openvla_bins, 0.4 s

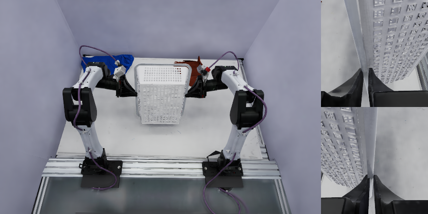R 137 -66 914, -99 13 8, -3 -68 73, 7. L -127 -70 900, 98 14 12, 0 68 -73, 8. Camera 961, 2 -45 -89

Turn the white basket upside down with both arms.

127 143 154 70 135 131 0 128 142 155 70 124 125 0
